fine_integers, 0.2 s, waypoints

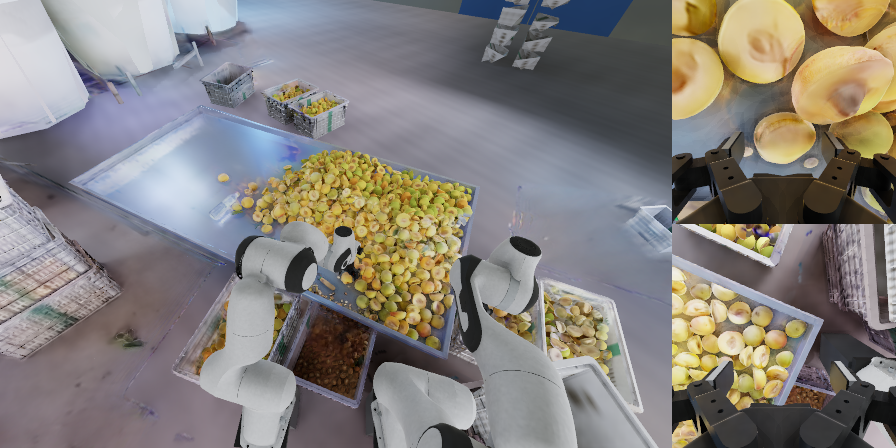R 269 -425 716, 0 0 -100, -100 -2 0, 85. L 513 -29 413, -3 -9 -100, -47 -88 9, 69. Camera -123 6 1545, 64 3 -76, 7 -100 2
26876,-42473,71638,-22416,21998,85,8499,51297,-2892,41273,29550,-7353,-98,6936

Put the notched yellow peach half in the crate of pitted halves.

26876,-42472,71638,-22416,21998,85,8500,51313,-3003,40002,29542,-7339,-78,6963
